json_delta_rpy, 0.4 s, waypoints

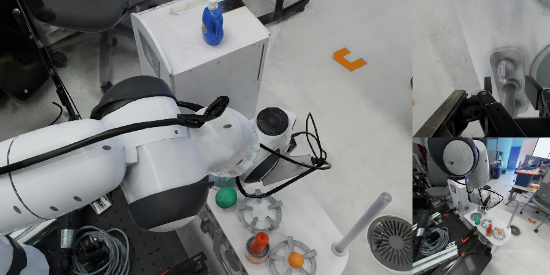R 696 110 120, 26 20 -95, -96 17 -23, 42. Camera 272 -329 1133, 23 48 -84, 90 -43 0

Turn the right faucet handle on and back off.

{"arm": {"position": {"x": 13.1, "y": 7.7, "z": -29.5}, "rotation": {"roll": -0.6, "pitch": -1.5, "yaw": 0.8}}}
